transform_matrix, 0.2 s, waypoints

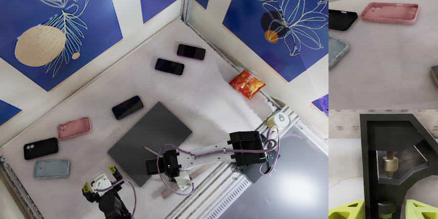R 180 0 28, -13 -3 -99, 15 99 -5, 28. L 365 258 99, 90 -1 -43, -8 -99 -14, 93. Camera 195 58 999, 22 -20 -96, -66 -75 0
right matrix: -0.980 0.145 -0.134 0.180 0.150 0.988 -0.027 0.000 0.129 -0.047 -0.991 0.028; gripper: 0.028
left matrix: 0.422 -0.083 0.903 0.365 -0.164 -0.986 -0.013 0.258 0.891 -0.143 -0.430 0.099; gripper: 0.093

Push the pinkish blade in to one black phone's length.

right matrix: -0.951 0.281 -0.126 0.196 0.280 0.960 0.027 -0.011 0.128 -0.009 -0.992 0.069; gripper: 0.000
left matrix: 0.519 -0.212 0.828 0.336 -0.261 -0.962 -0.083 0.231 0.814 -0.173 -0.554 0.085
